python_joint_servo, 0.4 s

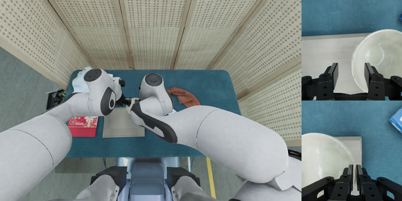R joints -21 14 48 -131 -4 144 -17, 480 17 163, 0 16 -99, 1 -99 -16, 5. L joints -1 -1 -10 -138 -14 138 -46, 479 136 189, 0 -16 -99, 1 -99 16, 38. Camera 234 -24 877, 37 0 -93, 1 -100 1
right.servo_j([-0.364, 0.246, 0.839, -2.279, -0.070, 2.513, -0.293])
right.gripper.move(0.005)
left.servo_j([-0.016, -0.012, -0.171, -2.415, -0.242, 2.415, -0.796])
left.gripper.move(0.038)

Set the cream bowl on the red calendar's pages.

right.gripper.move(0.000)
left.servo_j([-0.021, 0.020, -0.175, -2.421, -0.245, 2.453, -0.797])
left.gripper.move(0.039)
